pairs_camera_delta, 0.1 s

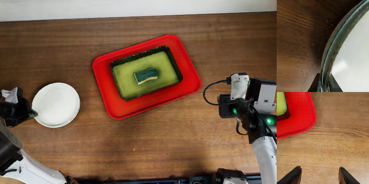R 289 25 757, -3 -22 97, 100 -6 2, 42. L -405 88 888, 33 20 92, 83 -53 -19, 9. Camera 889, 0 -37 -93

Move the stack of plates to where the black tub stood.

R: grip=-1 | L: position x=+0 y=-3 z=+3 rotation rx=+0.3 ry=+0.3 rz=-1.1 grip=-9
